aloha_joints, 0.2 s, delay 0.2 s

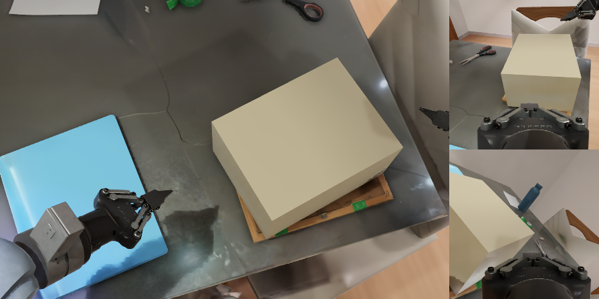R joints -37 37 14 91 17 8 -49, 595 -209 189, 58 75 -31, 74 -32 59, 0. L joints 150 -8 -110 -128 -70 24 18, 425 197 192, 57 -59 -57, -74 -66 -6, 0. Camera 174 93 1028, 37 2 -93, 6 -100 0
[2.618, -0.143, -1.921, -2.243, -1.218, 0.413, 0.306, 0.00, -0.644, 0.648, 0.246, 1.581, 0.297, 0.136, -0.855, 0.00]

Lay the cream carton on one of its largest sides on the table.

[2.624, -0.054, -1.909, -2.211, -1.221, 0.399, 0.282, 0.00, -0.531, 0.699, 0.179, 1.493, 0.239, 0.200, -0.929, 0.00]
